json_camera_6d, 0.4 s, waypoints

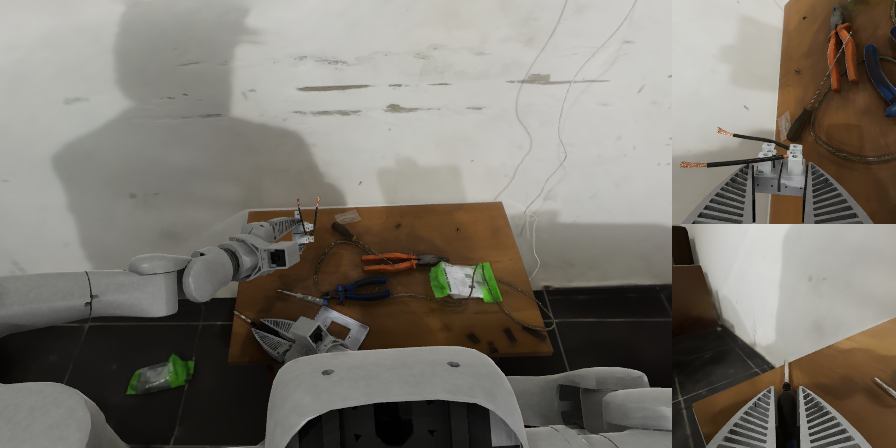R -161 229 1011, -76 -17 63, 58 -62 53, 19. L -84 23 1017, 44 -19 88, 9 98 17, 47. Camera 917, -3 -67 -75
{"right": {"position": [-0.161, 0.229, 1.011], "rotation": [-0.296, -0.768, -0.568, 0.580, -0.617, 0.533], "gripper": 0.019}, "left": {"position": [-0.084, 0.023, 1.017], "rotation": [0.896, -0.005, -0.444, 0.088, 0.982, 0.165], "gripper": 0.047}}

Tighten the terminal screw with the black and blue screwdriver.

{"right": {"position": [-0.159, 0.230, 1.006], "rotation": [-0.308, -0.764, -0.567, 0.575, -0.624, 0.529], "gripper": 0.000}, "left": {"position": [-0.084, 0.023, 1.017], "rotation": [0.896, -0.006, -0.443, 0.088, 0.982, 0.165], "gripper": 0.004}}
